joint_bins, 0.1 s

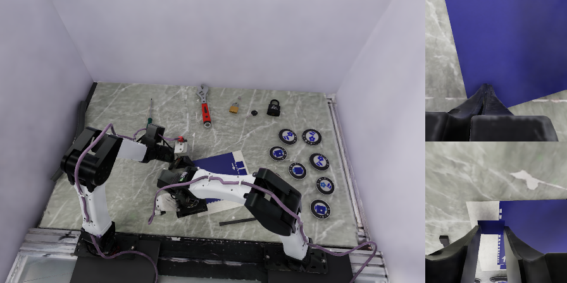R joints 68 114 79 -52 0 -40, 152 12 35, 3 5 -100, 95 32 4, 28. L joints -18 114 50 10 60 50, 319 61 20, 2 -92 -40, -100 -2 0, 0. Camera -133 -42 920, 53 3 -85, 6 -100 1

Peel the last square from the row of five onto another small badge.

117 116 118 128 129 117 0 128 128 129 126 128 130 0
